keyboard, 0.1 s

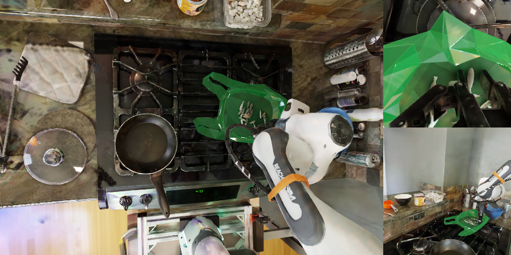R 403 699 -15, 0 100 0, -92 0 -39, 26. Camera 770, 21 98 -1, 98 -21 0

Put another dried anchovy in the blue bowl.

> x2
